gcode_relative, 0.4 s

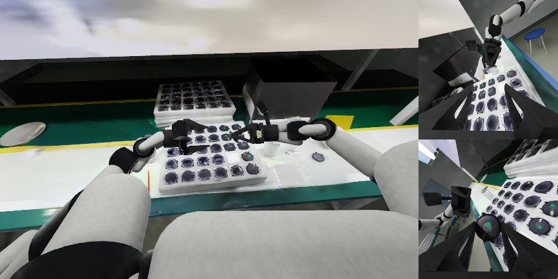R 443 -38 198, 19 95 -26, 65 -32 -69, 48. L 412 72 221, 21 -97 -15, -85 -11 -52, 61. Base. Camera 64 61 568, 69 0 -72, -1 -100 0

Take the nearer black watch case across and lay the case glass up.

T1 G91 G1 X-7.6 Y1.8 Z16.9 A20.4 B7.9 C-0.1 S42.1
T2 G91 G1 X0.0 Y-35.3 Z-4.8 A-11.2 B0.1 C2.5 S60.1
